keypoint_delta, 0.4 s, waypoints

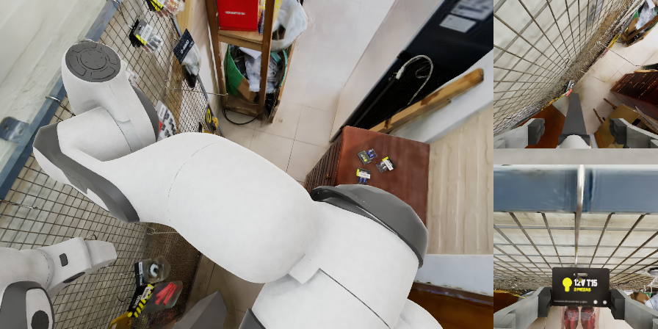R -351 549 295, -47 87 13, 28 1 96, 58. L -361 617 -44, 3 100 -4, 88 -1 47, 78. Camera 1108, 0 95 32, 100 0 0

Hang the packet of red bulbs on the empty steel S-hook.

R520522492457466519453465510
